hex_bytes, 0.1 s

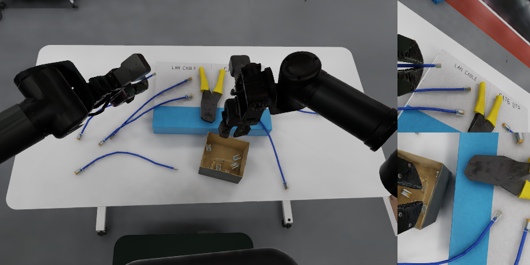R 141 749 319, -3 100 -2, 100 3 9, 20. L -120 716 478, 34 69 64, 56 40 -73, 4. Camera 862, 6 92 40, 100 -6 0

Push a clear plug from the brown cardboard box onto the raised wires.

7BC7D680A7FD7D0868C8A88C85481A801828858FFF
